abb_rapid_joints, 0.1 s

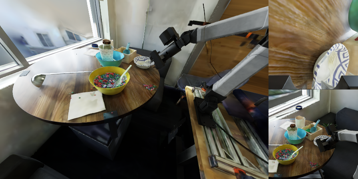R joints -19 84 58 -27 -4 -90, 355 -159 31, 59 -13 -80, 76 -26 60, 32. Camera 310 423 295, 19 -72 -67, -94 -34 10
MoveAbsJ [-19.2,84.4,57.9,-26.6,-3.7,-90.2], vmax, fine, tool0;
g_MoveTo 32.5;

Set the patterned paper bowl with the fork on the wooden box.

MoveAbsJ [-19.2,84.5,58.0,-26.8,-4.5,-90.4], vmax, fine, tool0;
g_MoveTo 32.1;
